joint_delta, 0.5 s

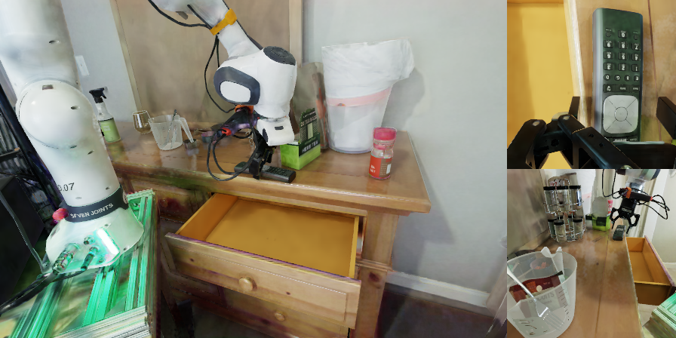R joints 20 6 -22 -146 40 141 11, 430 44 20, -3 38 -92, 73 63 24, 74. Camera 214 -590 360, 25 86 -45, 94 -33 -10

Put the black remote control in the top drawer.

R500500501500500500500459
